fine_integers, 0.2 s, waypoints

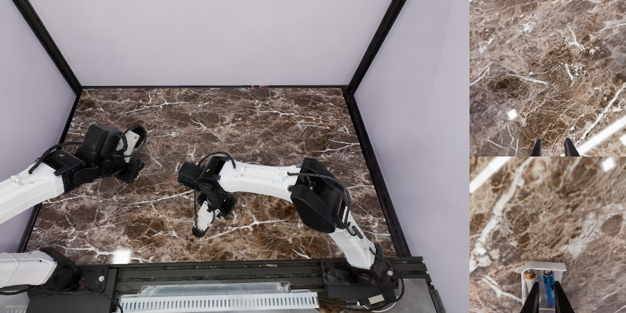R 189 -7 24, 0 -1 -100, 55 83 0, 12. L 294 226 136, 50 -29 -81, -50 -87 0, 20. Camera -114 -30 838, 52 -3 -85, -3 -100 2
18861,-675,2380,9106,30058,-84,1211,29412,22649,13595,27560,-7351,8811,2044

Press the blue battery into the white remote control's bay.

19040,-214,3150,12496,28625,212,1678,29421,22649,13606,27555,-7352,8821,2000
